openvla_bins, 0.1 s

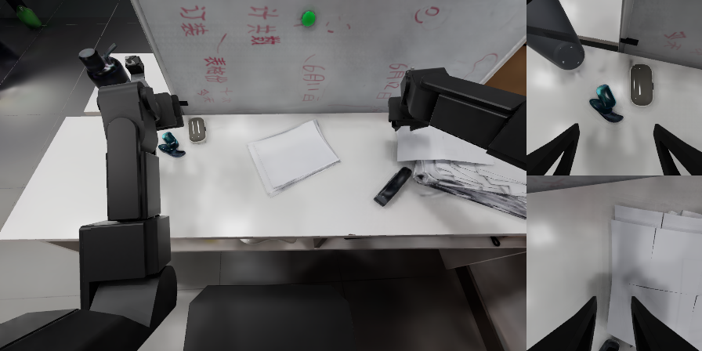R 382 -132 636, 30 34 89, 94 4 -33, 33. L -241 -130 547, -12 -7 99, 97 -20 11, 74. Base. Camera 557, 0 -50 -87

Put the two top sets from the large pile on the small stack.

128 127 129 130 127 128 84 128 128 128 128 128 128 188 128 128 128
